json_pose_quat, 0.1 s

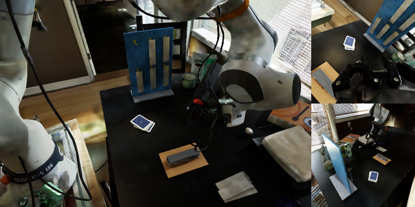R 524 -23 200, -14 80 -59, 82 43 38, 55. Camera 160 -400 626, 37 66 -65, 86 -51 -2
{"arm": {"position": [0.524, -0.023, 0.200], "rotation": [0.266, -0.389, -0.801, -0.368], "gripper": 0.055}}

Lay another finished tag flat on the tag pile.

{"arm": {"position": [0.512, 0.019, 0.224], "rotation": [0.310, -0.432, -0.751, -0.392]}}
